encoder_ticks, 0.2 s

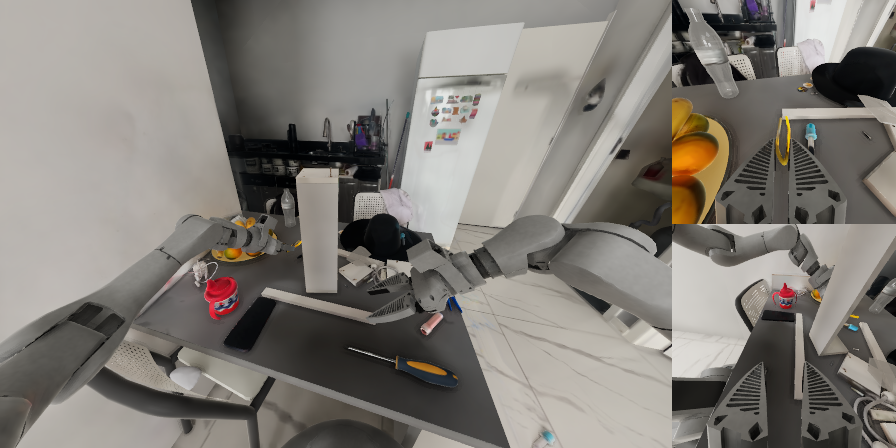R joints -54 -64 13 -143 39 -53 59, 371 -70 128, 18 73 -65, 98 -17 8, 67. L joints 14 47 25 -91 -44 54 -17, 738 223 46, 69 -38 -62, -49 -87 0, 23. Base. Camera 38 26 524, 89 -1 -46, 0 -100 0
1437,1316,2201,417,2491,1450,2718,67,2210,2581,2337,1009,1549,2659,1852,23,0,0,2048

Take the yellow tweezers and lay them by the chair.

1437,1316,2201,417,2491,1450,2718,67,2216,2574,2345,1023,1556,2634,1852,0,0,0,2048
